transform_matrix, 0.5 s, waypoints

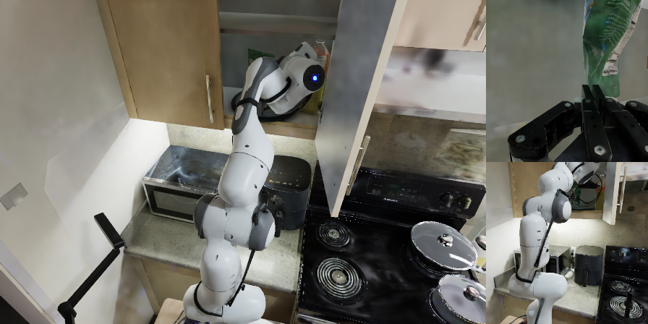R 663 -48 863, 89 40 -21, -41 91 0, 7. Camera -416 -141 1236, 77 15 -62, 19 -98 0
matrix: -0.189 -0.413 0.891 0.663 -0.086 0.911 0.404 -0.048 -0.978 0.000 -0.207 0.863; gripper: 0.007

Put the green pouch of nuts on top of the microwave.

matrix: -0.223 -0.458 0.861 0.534 -0.104 0.889 0.446 -0.027 -0.969 0.010 -0.245 0.857; gripper: 0.000
